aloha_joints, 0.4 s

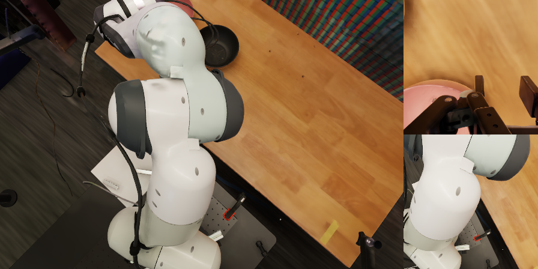R joints 24 36 34 -101 -34 128 13, 408 519 105, 10 -6 -99, -88 47 -11, 35. Camera 139 22 1006, 14 14 -98, 71 -71 0
[0.414, 0.632, 0.599, -1.755, -0.588, 2.229, 0.224, 0.42]

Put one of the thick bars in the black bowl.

[0.384, 0.452, 0.651, -2.030, -0.634, 2.293, 0.153, 0.41]
